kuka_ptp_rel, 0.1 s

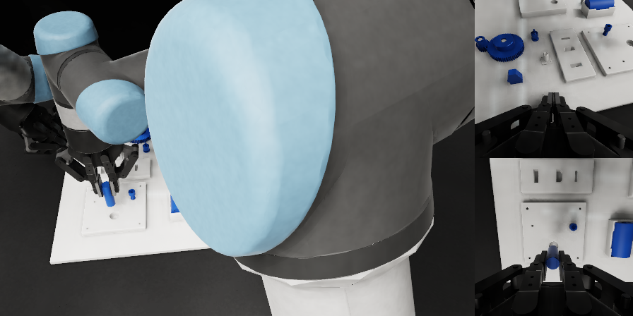R joints -148 -65 99 -123 -90 29, 438 187 93, 0 0 -100, 7 -100 0, 15. L joints -174 -51 94 -116 -132 114, 599 287 28, -13 -69 -71, -98 18 0, 1. Camera -119 4 697, 71 -5 -70, -6 -100 1

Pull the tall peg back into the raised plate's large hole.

R: PTP_REL {A1 -0.11, A2 -0.13, A3 -0.14, A4 0.26, A5 0.00, A6 -0.11}
R: GRIP(0.0)
L: GRIP(0.0)
